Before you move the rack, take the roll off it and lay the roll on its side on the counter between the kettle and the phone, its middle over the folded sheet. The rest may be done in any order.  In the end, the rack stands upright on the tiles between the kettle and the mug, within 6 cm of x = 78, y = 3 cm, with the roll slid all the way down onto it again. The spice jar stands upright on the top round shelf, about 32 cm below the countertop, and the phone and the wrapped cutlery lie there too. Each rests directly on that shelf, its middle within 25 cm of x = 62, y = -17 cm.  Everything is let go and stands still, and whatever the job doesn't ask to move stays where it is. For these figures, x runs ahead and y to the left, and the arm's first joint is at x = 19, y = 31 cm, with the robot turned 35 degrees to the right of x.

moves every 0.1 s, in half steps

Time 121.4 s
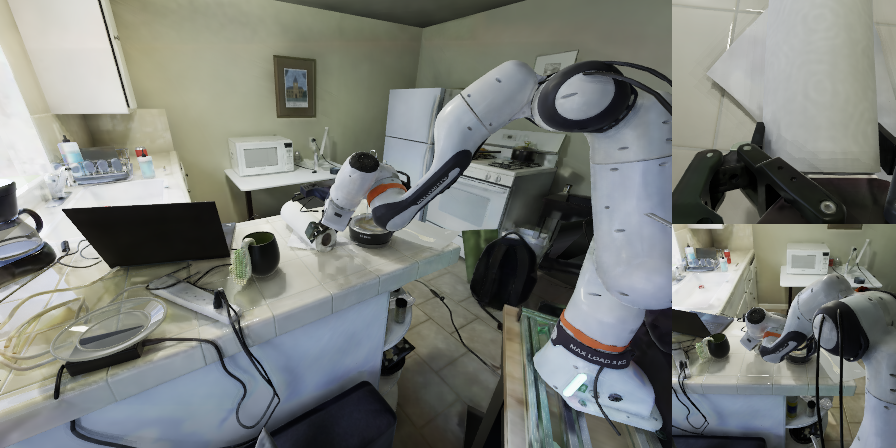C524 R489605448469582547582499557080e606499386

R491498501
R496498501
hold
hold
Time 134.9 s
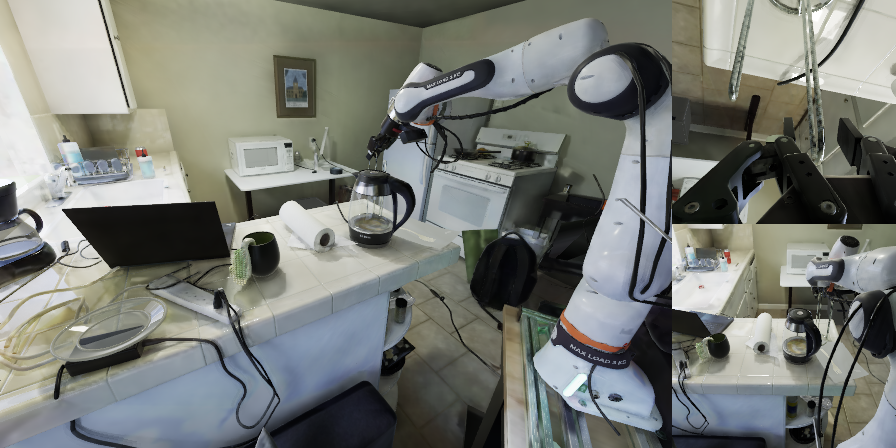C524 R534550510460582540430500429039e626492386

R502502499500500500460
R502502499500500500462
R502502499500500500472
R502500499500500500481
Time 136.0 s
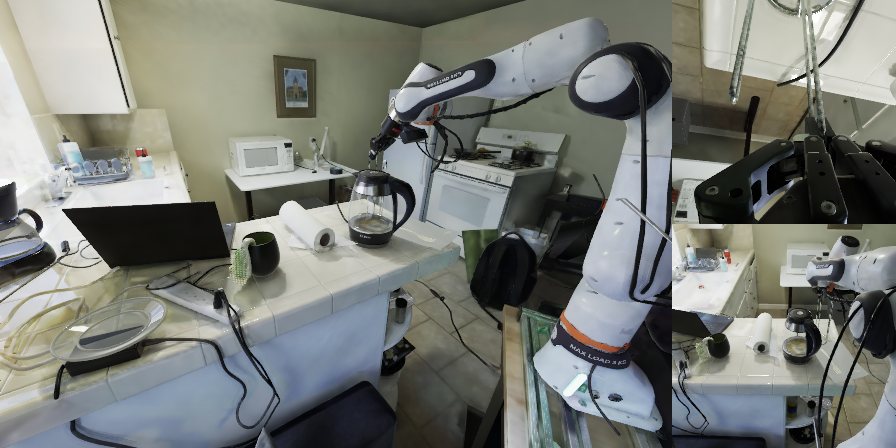C524 R535550510460583540430500429005e627492386

R487410516502494503495
R480392531505488504495
R463420555510474503495
R449456577513462505495
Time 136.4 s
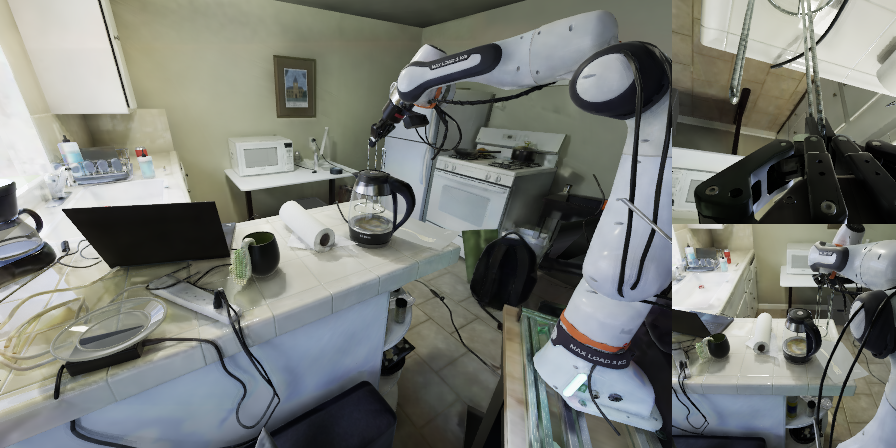C524 R533538510455581537436501423005e626492386

R453486575511470505495
R434494556509468506495
R418482526509464506495
R418468509507466507495
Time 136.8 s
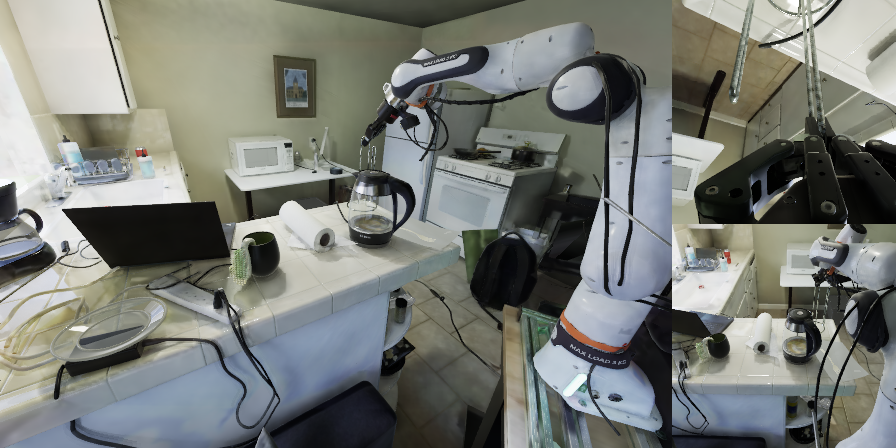C524 R525538514448579532451503413005e623495392

R418452492506470508495
R424446483506470508495
R424444475506470508495
R438452485506478508495
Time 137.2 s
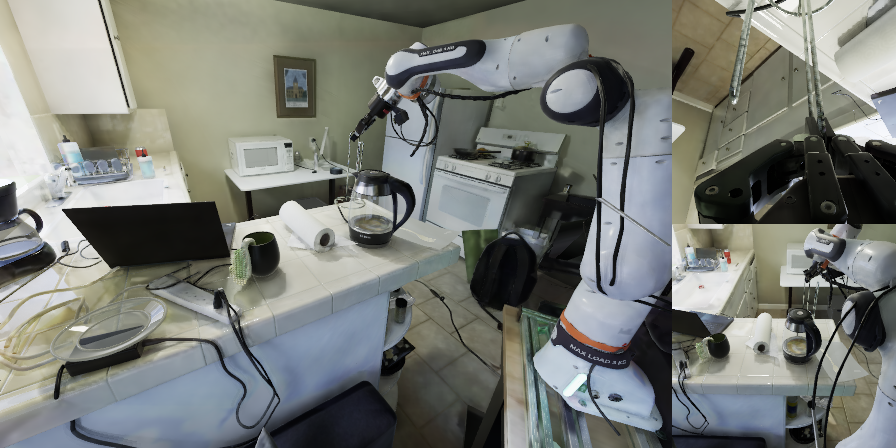C524 R515533508442577524466504406005e621496394

R440454484503478508495
R438454478503478508495
R433450471503476508495
R442454480503482508495
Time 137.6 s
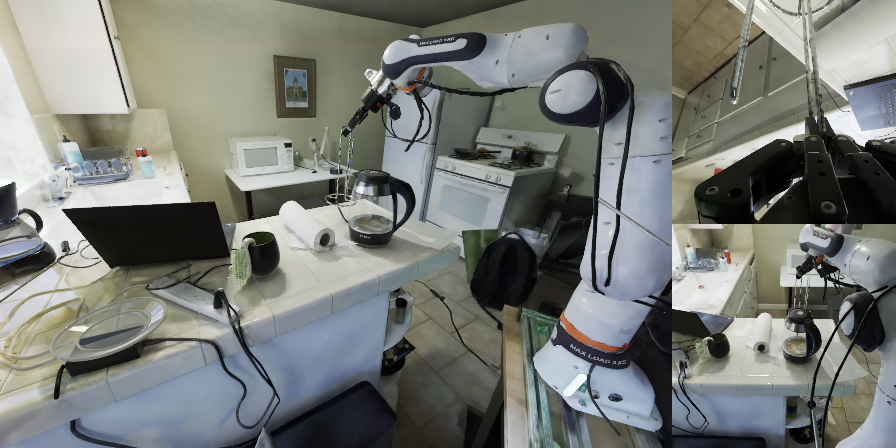C524 R507528500438576518477504403005e619497394

R443454474501480509495
R441454468501478509495
R438452461501474509495
R446458472502480506495
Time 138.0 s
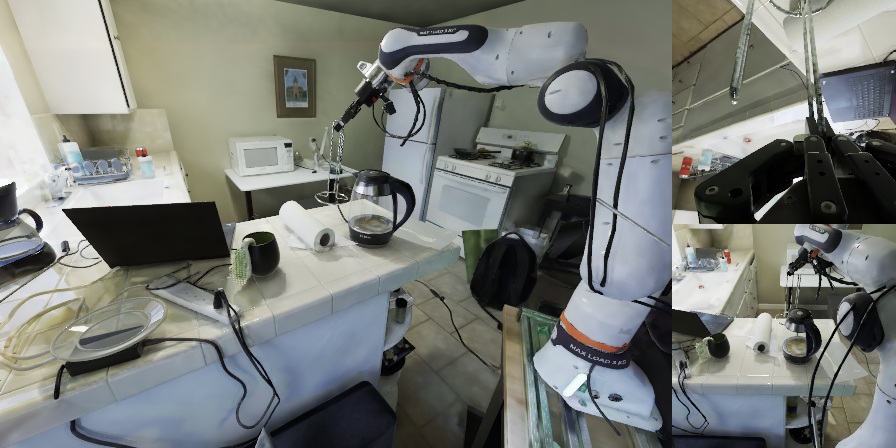C524 R500523492434575510489504401005e618498394

R449460465502478506495
R451462459502476506495
R449460448500474507495
R458464461500480507495
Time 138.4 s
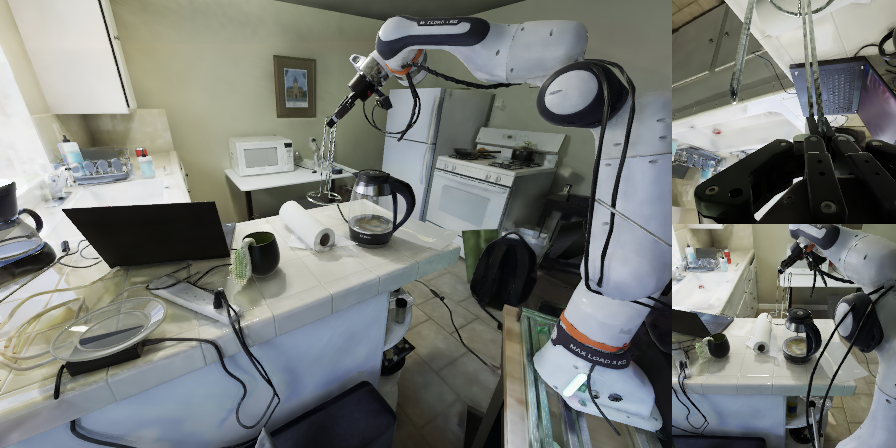C524 R494519482433574501502504400005e617498394

R463468455499478506495
R467470447501476504495
R469472436500472503495
R475472451500478503495
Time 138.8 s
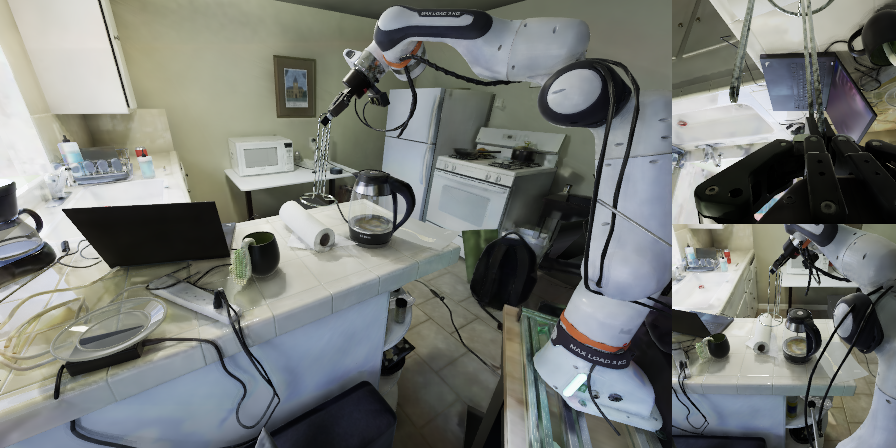C524 R489517471434574492516503401005e616498393

R482474447500478503495
R489478439500476503495
R492480427498474501495
R496480442498480501495
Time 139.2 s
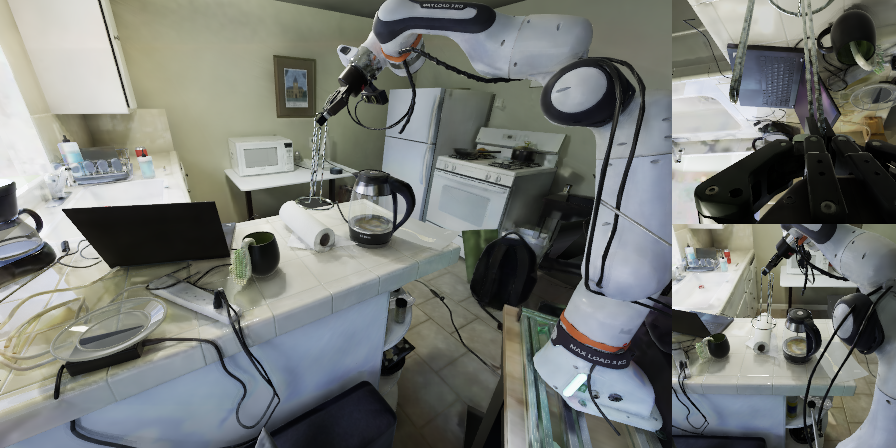C524 R487516459436575482530502405005e616497392

R502484437498480501495
R507488434500478500495
R512492423499476498495
R512494438499482498495
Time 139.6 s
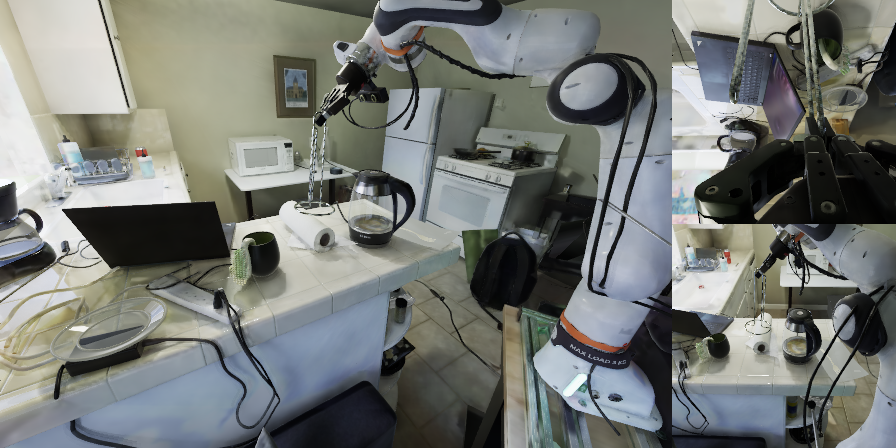C524 R488516447440575473542501409005e616496390

R511494433499482498495
R514496429499480498495
R512498420499476498495
R511496436500482500495
